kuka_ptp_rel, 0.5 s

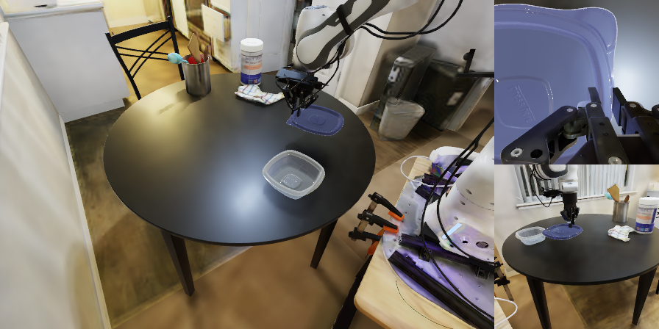R joints -10 19 0 -121 2 140 72, 569 -104 108, 0 2 -100, 99 12 0, 17. Camera 208 678 631, 43 -58 -69, -79 -61 2

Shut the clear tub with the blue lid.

PTP_REL {A1 5.82, A2 -7.82, A3 7.81, A4 -10.36, A5 -1.15, A6 2.77, A7 -13.81}
GRIP(0.0)
